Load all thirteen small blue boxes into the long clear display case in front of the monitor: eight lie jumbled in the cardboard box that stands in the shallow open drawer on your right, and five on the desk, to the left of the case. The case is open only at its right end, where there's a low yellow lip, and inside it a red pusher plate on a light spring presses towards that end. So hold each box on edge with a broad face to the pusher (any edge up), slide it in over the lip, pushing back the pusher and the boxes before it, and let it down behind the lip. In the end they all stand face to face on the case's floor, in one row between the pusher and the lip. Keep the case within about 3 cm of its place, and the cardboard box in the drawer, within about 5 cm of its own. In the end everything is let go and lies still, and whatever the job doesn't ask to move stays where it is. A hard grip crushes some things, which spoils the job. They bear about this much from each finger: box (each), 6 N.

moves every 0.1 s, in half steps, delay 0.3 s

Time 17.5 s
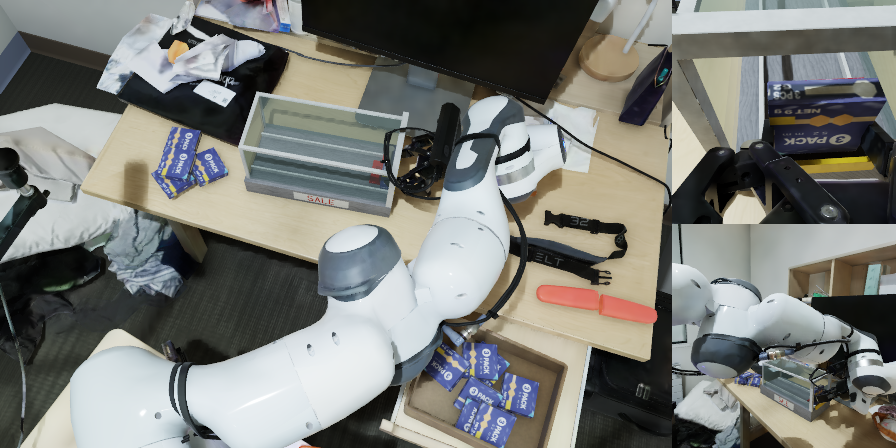C565 R528762407420557520525501597065e513679306

hold
R500496496
R501494494
R501494494e507488493
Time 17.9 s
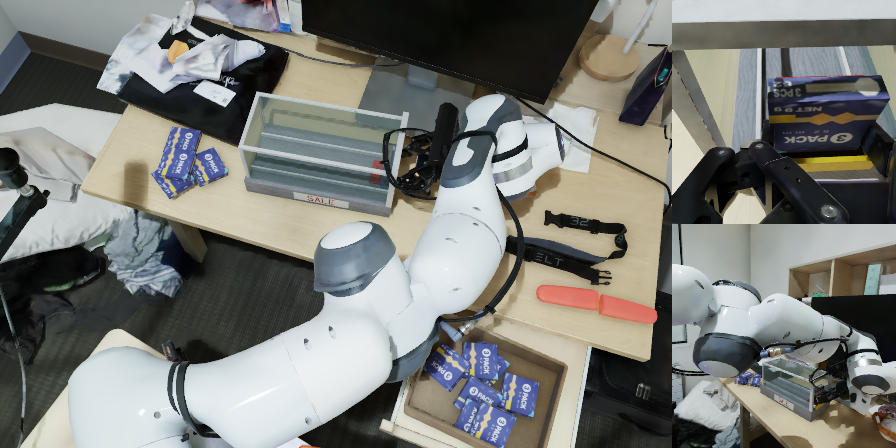C565 R528763408421558520524500597065e512679308

R498494496
R498494496
R496494496e507490493
R498496498e507490493
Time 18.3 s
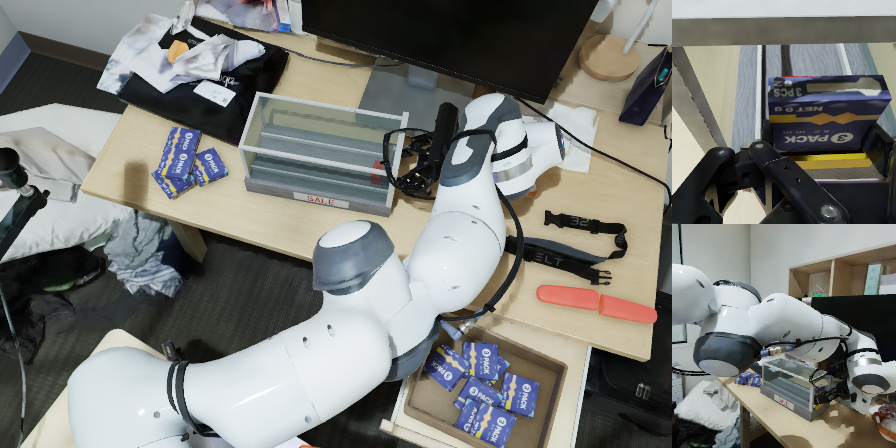C565 R528763408421558519524500597065e512679308

hold
Re507492493
Re507492493
Re507492493
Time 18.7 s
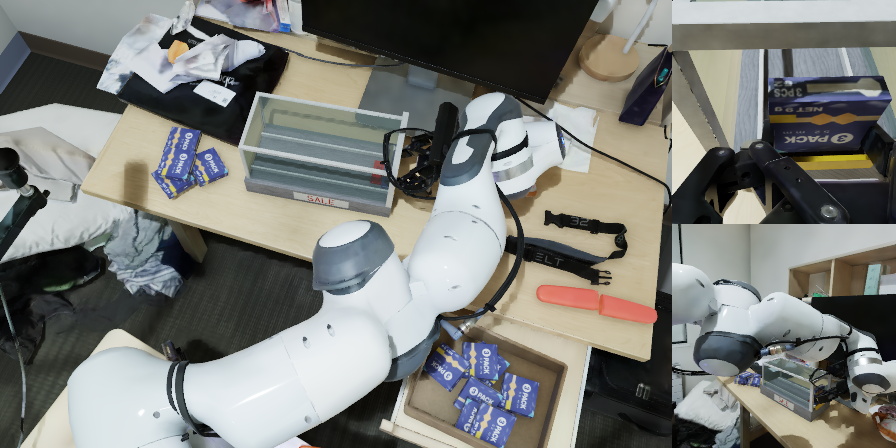C565 R528763407421558519523500597065e512679308

R506500499500502500522e502500496
R512500497500502500522e498508500
R523498494500506500519
R531496491502510500510
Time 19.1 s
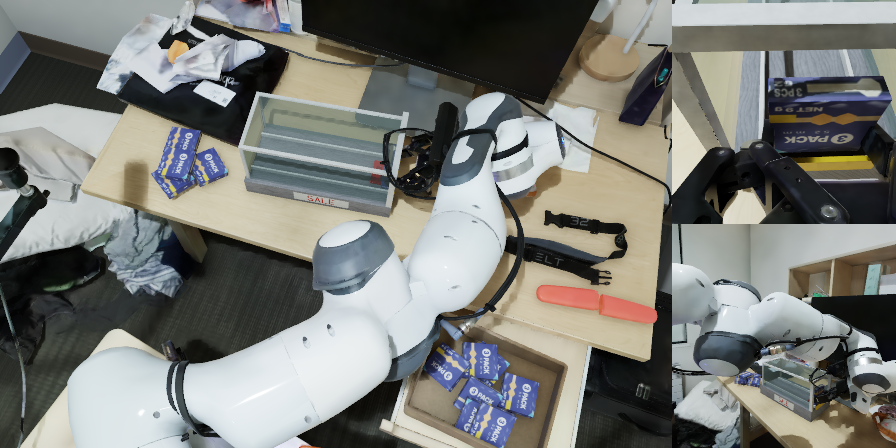C565 R528763407421558518523501597068e512679308

R550486482500514500500
R567476474500518500500
R580450455502512498500
R590430437502506496500
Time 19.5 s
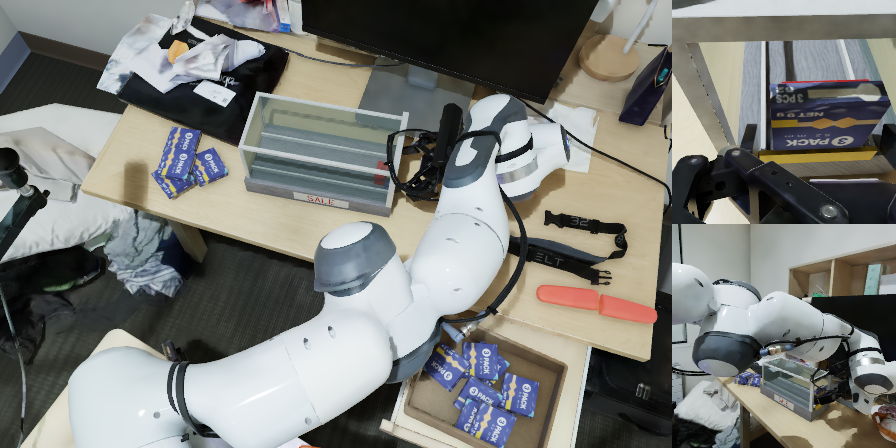C565 R531762406421558520525500597088e513678307

R575404422505490492500
R560388415507474489500
R525376418507470485500
R501372424508472481500
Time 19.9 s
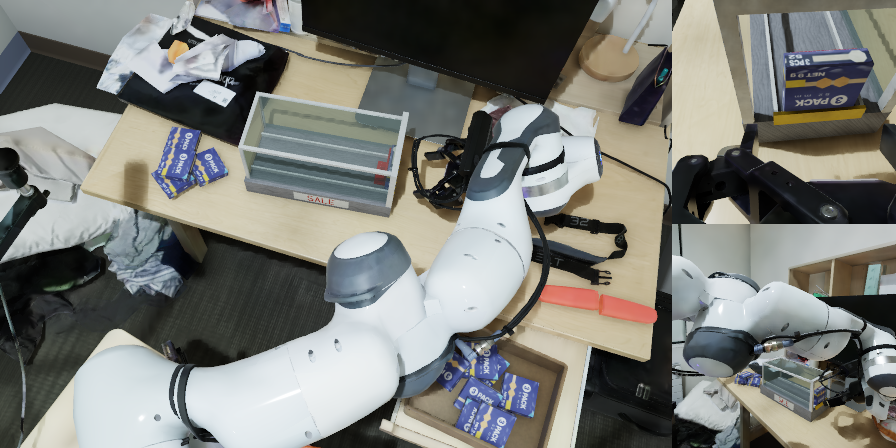C565 R543755399423559525530499596088e516675302

R460374432508474477500
R429378434508474475500e491288393
R406412446508476473500
R374452453504476476500
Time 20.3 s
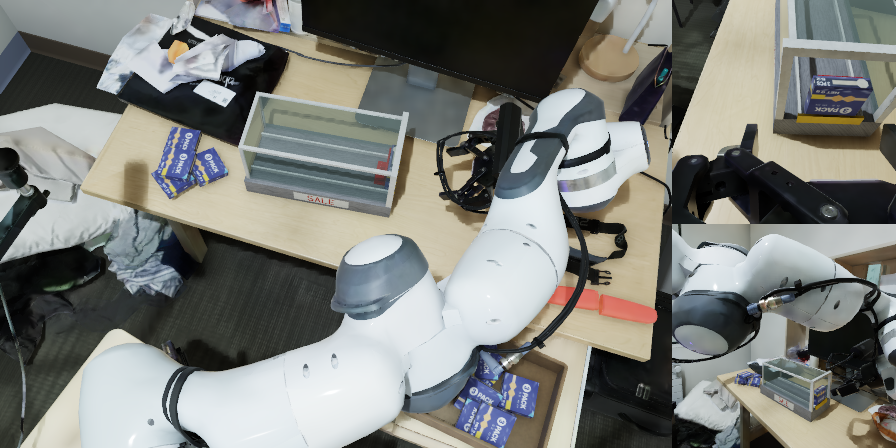C565 R549733388424561520518491598088e519658293

R351488463502476480500
R374510473501482486500
R395508483508486483500
R411494490512488481500
